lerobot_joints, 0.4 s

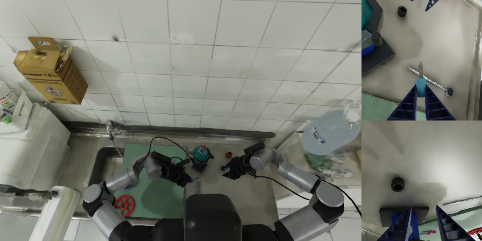R joints -76 -88 77 -114 -114 53 55, 328 -184 71, -1 39 -92, -93 33 14, 40. L joints -52 59 -43 -119 96 63 95, 286 3 93, -8 -70 -71, -89 -26 36, 13. Camera 58 50 1170, 48 0 -88, -2 -100 -1
{"right_j1.pos": -76.4, "right_j2.pos": -88.1, "right_j3.pos": 77.0, "right_j4.pos": -113.8, "right_j5.pos": -114.3, "right_j6.pos": 52.9, "right_j7.pos": 55.3, "right_grip.pos": 38, "left_j1.pos": -51.8, "left_j2.pos": 58.8, "left_j3.pos": -42.7, "left_j4.pos": -119.2, "left_j5.pos": 95.7, "left_j6.pos": 62.8, "left_j7.pos": 94.9, "left_grip.pos": 13}

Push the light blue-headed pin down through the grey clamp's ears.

{"right_j1.pos": -76.3, "right_j2.pos": -90.3, "right_j3.pos": 78.8, "right_j4.pos": -116.5, "right_j5.pos": -106.6, "right_j6.pos": 47.6, "right_j7.pos": 63.0, "right_grip.pos": 39, "left_j1.pos": -52.9, "left_j2.pos": 59.0, "left_j3.pos": -42.0, "left_j4.pos": -116.6, "left_j5.pos": 98.5, "left_j6.pos": 64.3, "left_j7.pos": 90.4, "left_grip.pos": 0}
